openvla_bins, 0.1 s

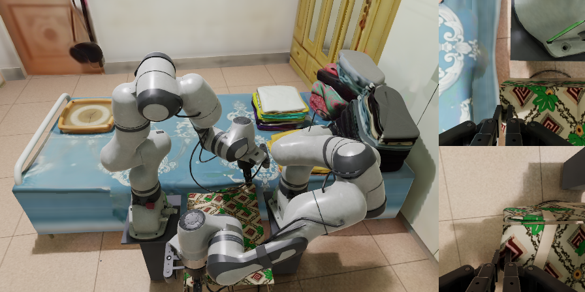R -70 461 997, -1 77 64, -5 -64 76, 9. L 130 164 1344, 14 76 64, 5 64 -77, 10. Camera 1070, 0 -76 -65

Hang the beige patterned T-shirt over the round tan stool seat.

128 130 129 128 128 128 1 128 130 130 128 128 128 0
